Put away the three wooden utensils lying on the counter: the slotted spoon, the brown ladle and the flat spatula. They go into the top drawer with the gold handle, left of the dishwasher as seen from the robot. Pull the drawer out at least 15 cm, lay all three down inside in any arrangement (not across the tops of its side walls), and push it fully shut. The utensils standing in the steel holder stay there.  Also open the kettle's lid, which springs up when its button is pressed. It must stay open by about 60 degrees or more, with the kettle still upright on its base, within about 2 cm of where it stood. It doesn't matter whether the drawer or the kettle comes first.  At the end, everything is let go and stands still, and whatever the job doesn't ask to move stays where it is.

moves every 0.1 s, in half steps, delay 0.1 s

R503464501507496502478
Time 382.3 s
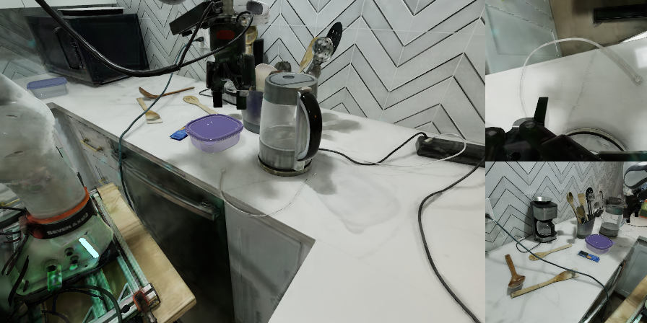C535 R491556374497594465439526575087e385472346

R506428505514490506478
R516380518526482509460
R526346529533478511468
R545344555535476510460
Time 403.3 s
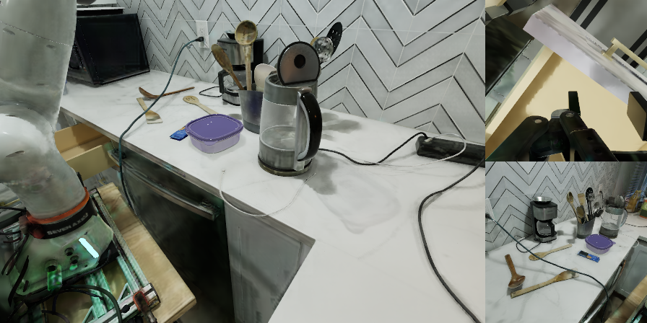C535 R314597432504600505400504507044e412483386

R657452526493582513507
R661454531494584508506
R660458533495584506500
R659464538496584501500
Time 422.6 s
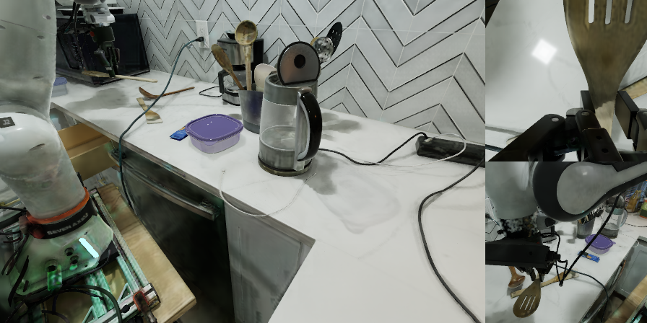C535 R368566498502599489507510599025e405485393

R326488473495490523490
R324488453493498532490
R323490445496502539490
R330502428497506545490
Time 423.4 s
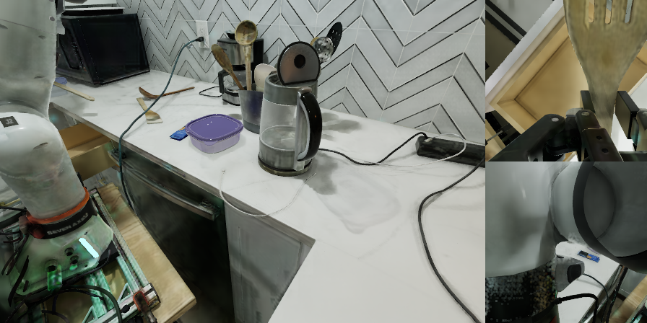C535 R309564478463592485494514599025e400483391

R424578405515516514490
R452604429521516500490
R470618451526516490490e420474439
R495624485528516483490e411486459
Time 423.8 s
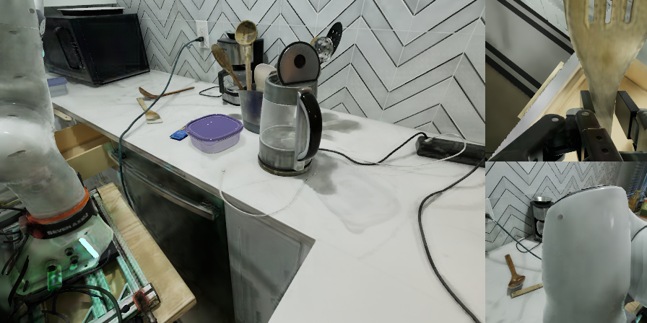C535 R295575463453588493499507600025e396477380

R503588503524512484490
R511582522526510483490
R503548524520508490490
R510564532520510485490
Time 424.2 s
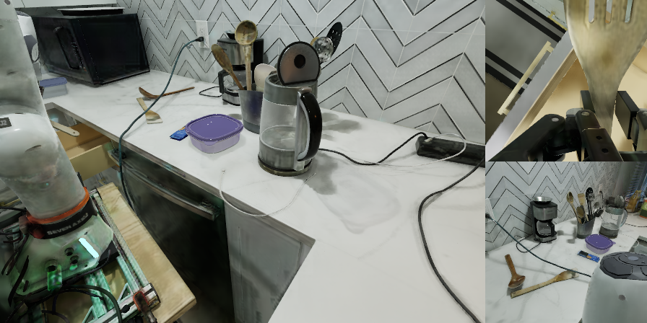C535 R297591462461592507505495600025e386476377

R517582539524510482490
R520602544524510476490
R504586526514508485490
R503596530514508483490
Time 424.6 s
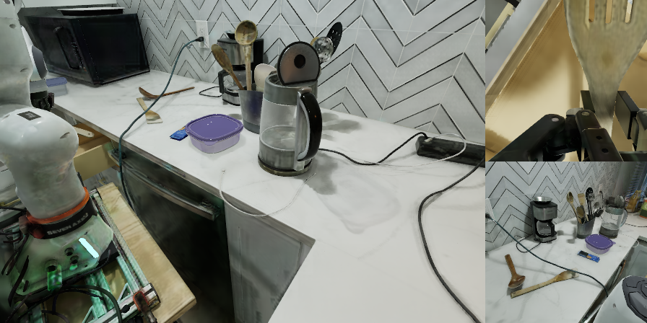C535 R303602468474594521508480598025e384478382

R508604539516508476490
R516616550518508469490
R509624548511504467490
R504630547506500465490
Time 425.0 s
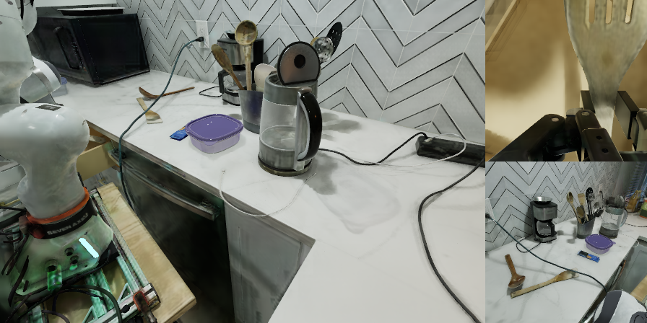C535 R309616472487595529508472596025e379483390

R503632541494492462490
R502636539483486461490
R508626539468476466490e442594590
R515620539455470472490e463602596
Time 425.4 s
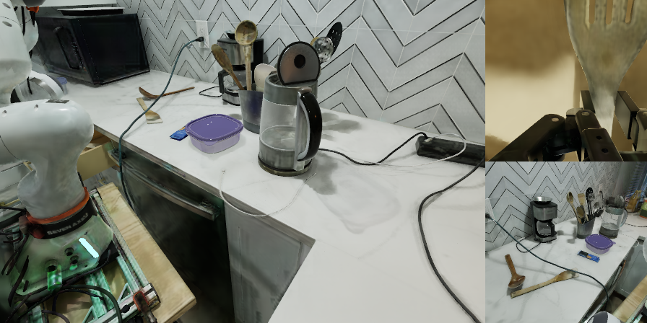C535 R312633474503597524501476597025e369491399

R513600534459470475490
R507584523466470477490
R496560514476478484490
R487540506484486490490
